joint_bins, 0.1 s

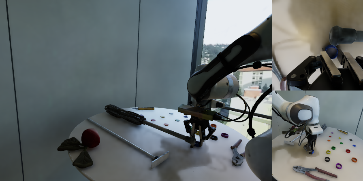R joints -22 -30 -7 -162 -6 132 61, 300 -164 13, 0 1 -100, 100 5 0, 32. Camera 18 470 347, 74 -66 -16, -66 -75 4

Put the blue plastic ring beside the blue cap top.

128 126 128 131 128 123 128 0
